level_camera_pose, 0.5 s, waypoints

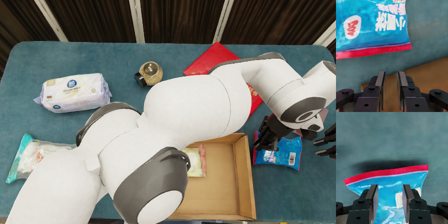R 508 752 158, -45 89 -8, -14 -16 -98, 25. L 305 755 170, -23 92 -31, -15 -34 -93, 13. Camera 849, 0 94 35, 100 0 0
R627688290455589492486484402025 L576689293477592469485466407013

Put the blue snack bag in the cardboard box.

R630692288456589491486483402025 L575692295475593474486470406013
